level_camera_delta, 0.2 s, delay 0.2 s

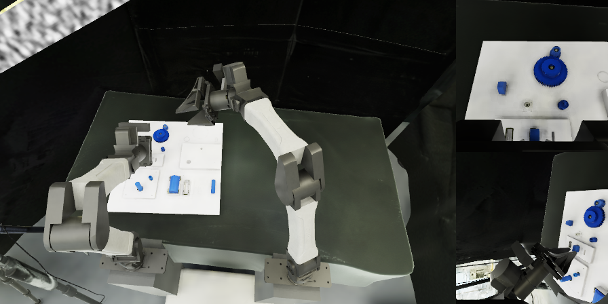R -112 649 505, -92 37 13, 38 92 8, 67. L -274 855 475, 1 72 69, 100 0 -2, 26. Camera 899, 2 86 51, 100 -3 0

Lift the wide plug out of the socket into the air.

R500500500500500500502 L499511507502499501501
